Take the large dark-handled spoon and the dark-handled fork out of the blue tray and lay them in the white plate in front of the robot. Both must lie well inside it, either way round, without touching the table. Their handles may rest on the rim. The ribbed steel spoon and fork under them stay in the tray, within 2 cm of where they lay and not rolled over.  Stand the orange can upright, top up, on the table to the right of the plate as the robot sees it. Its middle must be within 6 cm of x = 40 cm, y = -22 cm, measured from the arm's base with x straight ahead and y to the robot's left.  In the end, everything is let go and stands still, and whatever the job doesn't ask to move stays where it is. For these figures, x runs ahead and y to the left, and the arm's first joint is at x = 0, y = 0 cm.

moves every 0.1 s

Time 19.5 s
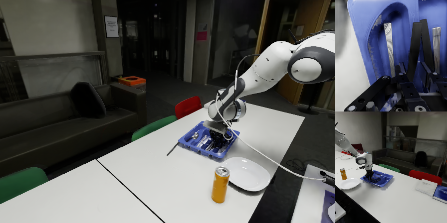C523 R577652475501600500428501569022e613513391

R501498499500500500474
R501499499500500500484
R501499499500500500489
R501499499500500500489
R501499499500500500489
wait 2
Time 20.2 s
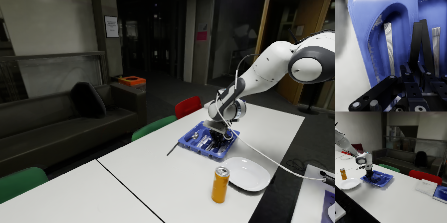C523 R577651475501600500428501569012e613513391

hold
hold
hold
hold
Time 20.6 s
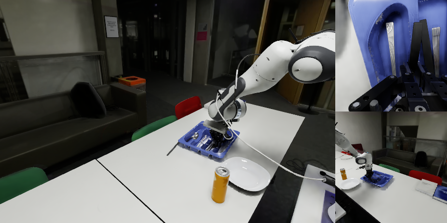C523 R577651475501600500428500569012e614512391

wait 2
R500497500
R500493500
R500489500
R499484499
R499464498
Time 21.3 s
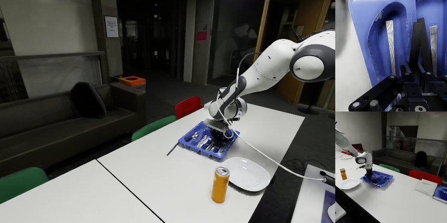C523 R577649475500600501428499570012e615511390

R500445497
R503434485499497499490
R506430471499496499490
R511449456499494499490
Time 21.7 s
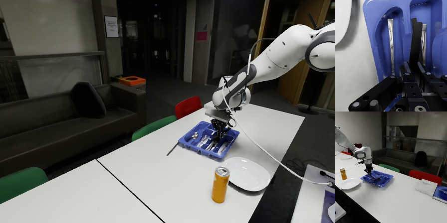C523 R578632474500600502425498566012e622503385

R514470446499492498490
R517487441499491498490
R513495458500494498490
R512497462502494499490
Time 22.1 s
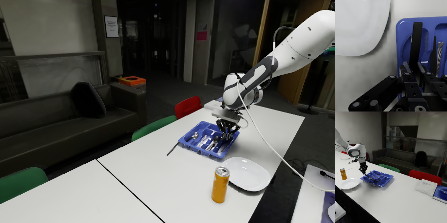C523 R582628459501600500419500559012e633494378

R512497464503493499490
R513496459503492499490
R509495469502495500490
R508493467502494500490
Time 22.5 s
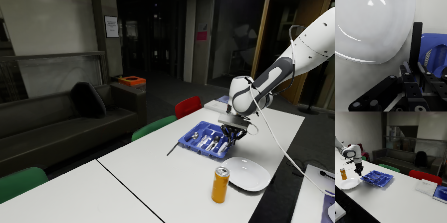C523 R586629447502600501414501551012e640490375

R509493466503494500490
R511493461503492500490
R507493470503495501490
R507493468502495502490
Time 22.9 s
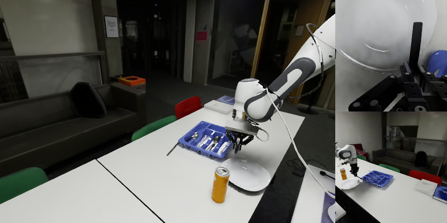C523 R589629436503600502410502543012e649487373

R508493467502494502490
R509494462503493501490
R505493471503495502490
R505493469503495502490
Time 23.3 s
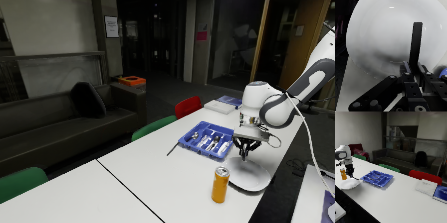C523 R593630425503600503406502535012e658485372

R506493468503494502490
R508494463503493501490
R506493474502496501490
R506502477503496501490
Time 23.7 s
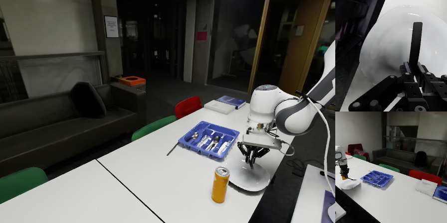C523 R595630413503600504404502527012e666485370

R507511480503496501490
R508518479504495501490
R506525487503498500490
R502528497
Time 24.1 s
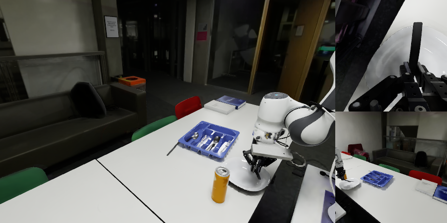C523 R598635404501600504402500521012e666485369

R499528508503502499490
R497527512503502498490
R496525513503502498490
R495521512502502498490
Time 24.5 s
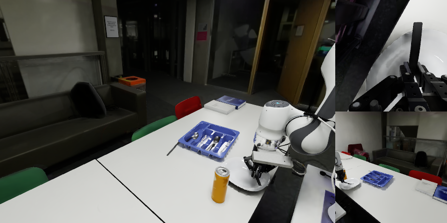C523 R600642404501600505402499521012e657485370

R494518511
R493513511
R492512511
R491511512
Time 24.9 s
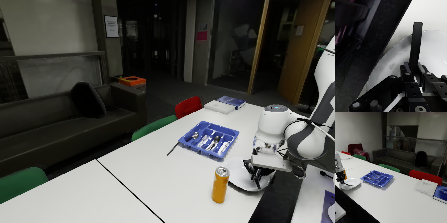C523 R600646403501600505402500522012e651486370

R491512512
R491510512
R492508512
R492506512
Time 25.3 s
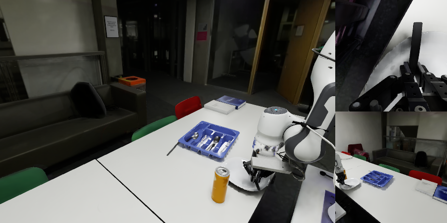C523 R600648403501600505402500522012e647487370

R491504512
R491503512
R491502511
R493502510
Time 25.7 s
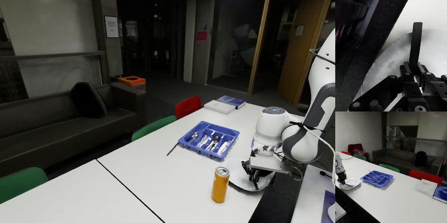C523 R598648405501600506402500522012e645488370

R496502507
R498502503
hold
hold
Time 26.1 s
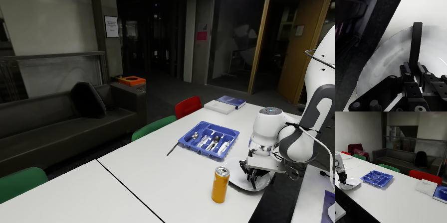C523 R597649407502600507402501522012e643488370

hold
hold
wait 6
R501499499500500500514
R501499499500500500511
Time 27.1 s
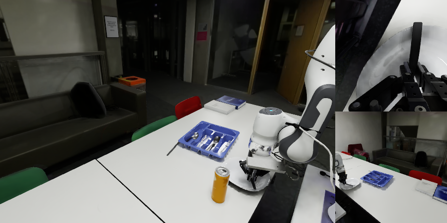C523 R598649407502600507402501522016e643488370

R501499499500500500511
hold
hold
hold
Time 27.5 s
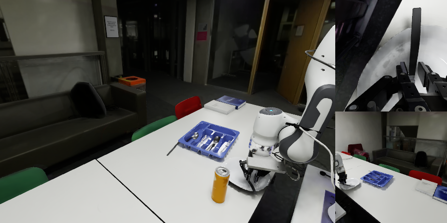C523 R598649406502600507402501522023e643488370

hold
hold
hold
hold
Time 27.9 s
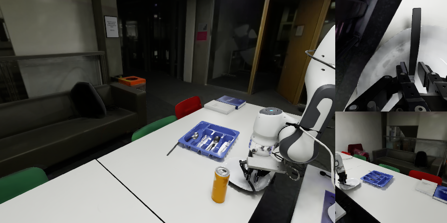C523 R598649406502600507402501522023e643488370

hold
hold
hold
hold
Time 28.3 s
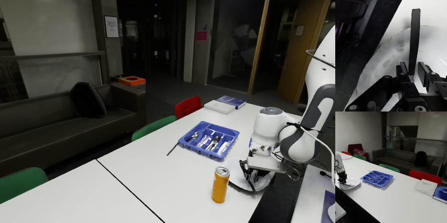C523 R598649406502600507402500522023e644488370

hold
R500477503
R500454506
R495450520499495501540
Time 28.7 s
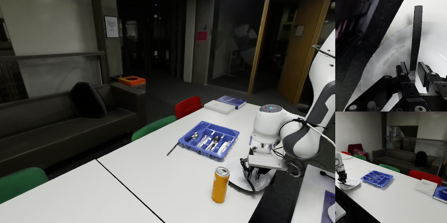C523 R599644408504600508402503521024e650487371

R490453531498491504540
R490466534498488504540
R490481539498485502540
R490493543498483500540
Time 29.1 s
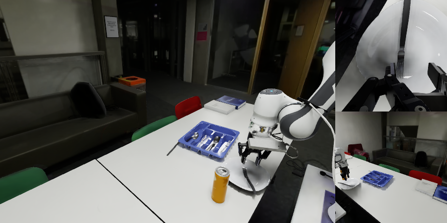C523 R597633417499600506401498511057e664485372

R487499548498482499533
R488502540499486498525
R488504544501486498515
R487505547501484498506
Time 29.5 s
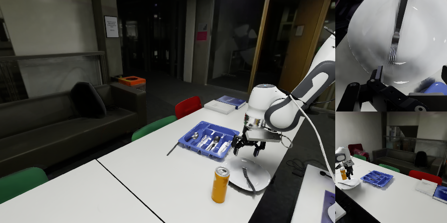C523 R594632428496600502400496496086e657486373

R487505554501483498500
R489505547502486498500
R489506549502485497500
R489506551501484497500
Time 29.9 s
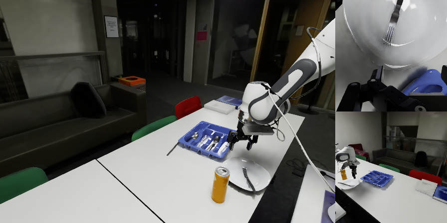C523 R592632438495600501401495484086e648487373

R489506556501483498500
R490507547501486498500
R488508547500486499500
R486510547500484499500
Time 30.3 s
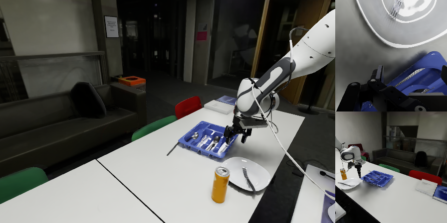C523 R590631451495600501404495472086e640490375

R484510552499483499500
R487511543500486499500
R486512544499486499500
R484514545499485500500
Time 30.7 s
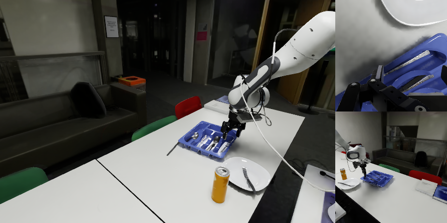C523 R589630463495600500409495459086e633494379

R482514550498483501500
R484515541499486501500
R484516543499486500500
R482517543498485501500
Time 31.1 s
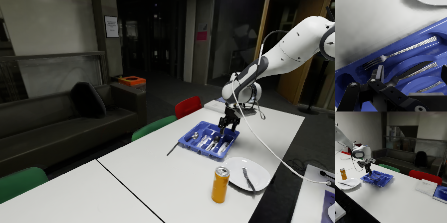C523 R587629474495600499415495448086e628498385

R480517543498484501500
R481518540498486501500
R483525533498488501500
R484531525498490501500
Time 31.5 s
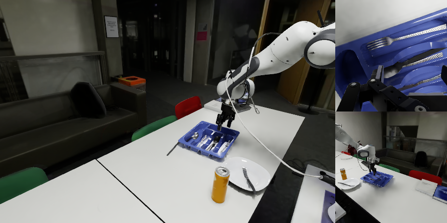C523 R585629485496600498421495439086e625503391

R484534518498492502500
R485534514498493502500
R486531511498494502500
R486528510498495502500
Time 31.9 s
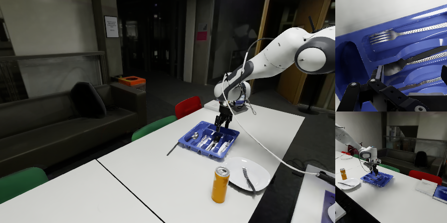C523 R584633489496600497424495435086e622507395

R486526509498495502500
R487526509498495503500
R487527508498495503500
R488525506497496503500
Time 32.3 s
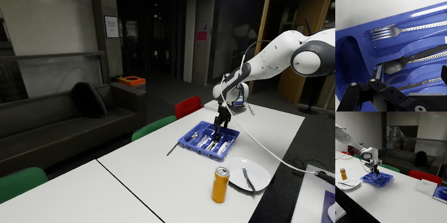C523 R584635491496600497426495433086e621510396

R488523504498497503500
R488521502498497503500
R488520501498498503500
R488520501498498503500
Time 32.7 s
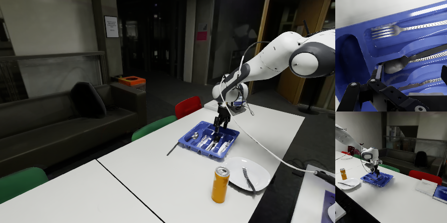C523 R583636491496600496426495433086e620511397

R489520501498498503500
R492518501498498502500
R495513502
R497507502
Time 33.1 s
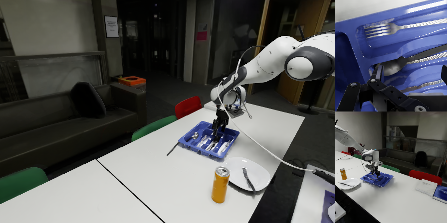C523 R581641491494600494427492432086e619514400

R498501502
R499497500
R500495499
R501496498
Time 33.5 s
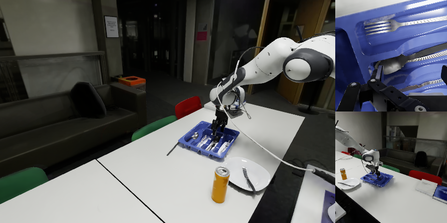C523 R580641492494600495428492431086e618515400

R502497497
R502497497
R502497497
R502497497
R502497497
R502498497
R502499497
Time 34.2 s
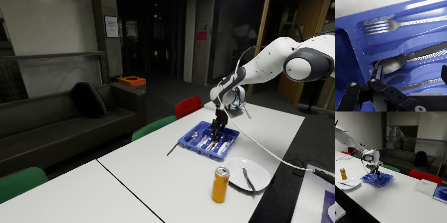C523 R580641492494600494428491432086e619514400

R502500497
R501500498
hold
hold
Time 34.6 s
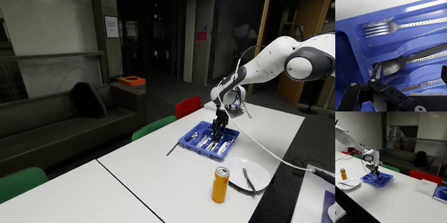C523 R581641491493600494427491432086e619514400

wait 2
R493512507
R488521512
R487524514500501500500
R488531516
R491534516
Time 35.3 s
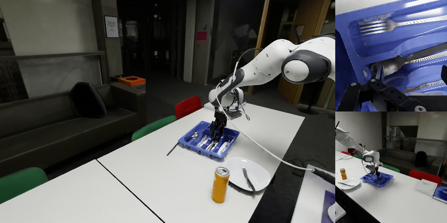C523 R579645491494600493428491431086e618516401

R493533515500502501500
R493530515
R493526515
R494521515
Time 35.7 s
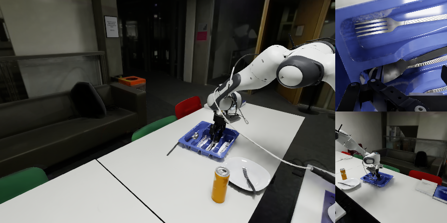C523 R578651492494599491427490432086e616521404

R494519514
R494519513
R495517513
R495518513
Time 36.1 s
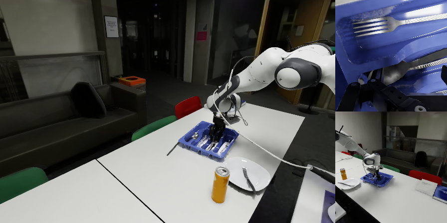C523 R578653492494599491427490433086e616522405

R495519513
R495517513
R495515512
R495513512
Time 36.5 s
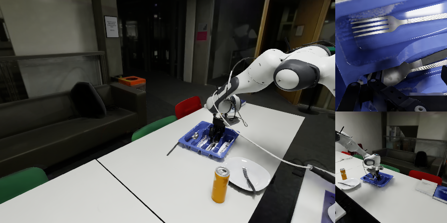C523 R578655492494599491427490432086e615523406

R495511512
R496511512
R496511512
R497510510
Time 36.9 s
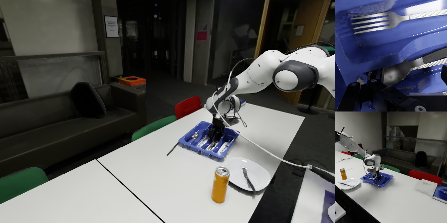C523 R577656494493599493427490433086e615524406

R498508507
R498505504
R499504501
R501503499
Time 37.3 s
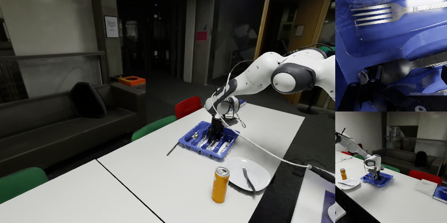C523 R576657495492599494427490432086e615526407

R502503498
R503502498
R503502498
R503502498
R503502498
R503502498
R503502498
R502502498
R505502496500492500500
R507502494500484500500
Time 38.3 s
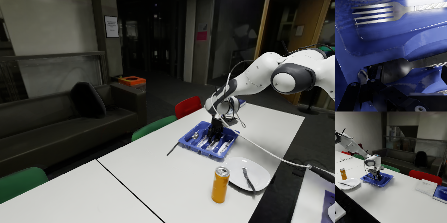C523 R576657495492599493430490430086e615526407

R507502494499486500500
R507502494499491499500
R507502494499495498500
R506502494499497498500
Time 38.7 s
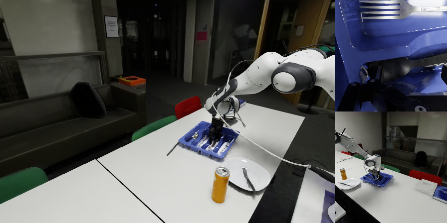C523 R576657496492599493435489424086e615526408

R506502494499497498500
R506502494499498498500
R506502494499498498500
R506502494499498498500
R506502494499498498500
R506502494499498498500
R506502494499498498500
R506502494499498498500
R506502494
R505501495499498498500
R505500496499498498500
R505500496499498498500
R505500496499498498500
R505500496499498498500
R505500496499498498500
R505500496499498498500
R505500496499498498500
R505500496499498498500
R505500496499498498500
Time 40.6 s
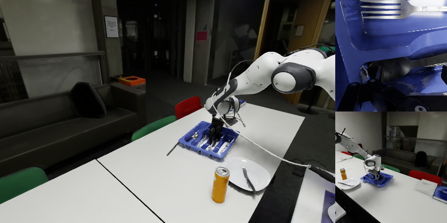C523 R576657496491599493436489424086e615526408

R505500496499498498500
R505500496499498498500
R505500496499498498500
R505500496499498498500
R505500496499498498500
R503500497499493498500
R501501499499489498500
R501501499499490498500
R502501498499493498500
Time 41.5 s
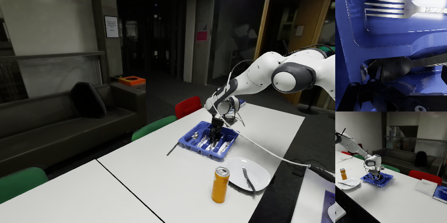C523 R576657496492599493441489420086e616526408

R502501498499495498500
R501501498499496498500
R501501498499497497500
R501501498499497497500
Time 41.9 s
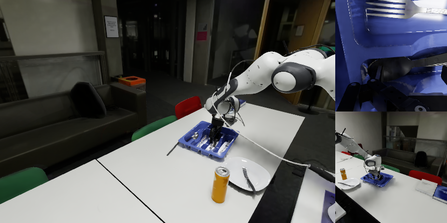C523 R576657496492599493442489419086e616526408

R501501498499497498500
R501501498498498498500
R501501498498498498500
R501501498498498498500
R501501498499498498500
R501501498499498498500
R501501498499498498500
R501499498499498497500
R501498498499498497500
R501495498500500496500
R501493498501502496500
R501489498502504495500
R501485498503507494500
R502479497504507494500
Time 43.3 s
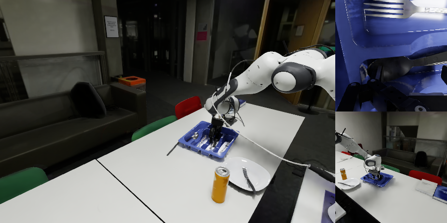C523 R576657496493600493440490421086e615526408

R503473497505506493500
R504466497504504494500
R504459496503502495500
R504452492502505497464
